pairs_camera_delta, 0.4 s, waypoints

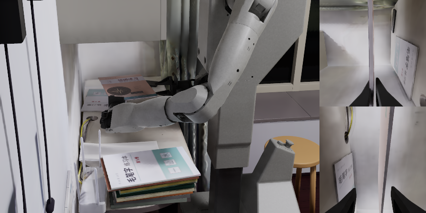R -9 -84 2167, -99 9 -15, -2 -91 -41, 45. L -169 -30 2008, 11 -41 90, -2 91 42, 6. Camera 924, 0 -91 -40

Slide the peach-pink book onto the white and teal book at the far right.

R: position x=-33 y=-5 z=-6 rotation rx=-0.2 ry=+0.2 rz=+0.9 grip=+1 | L: position x=-2 y=-1 z=+1 rotation rx=-0.2 ry=-0.2 rz=+0.7 grip=-6
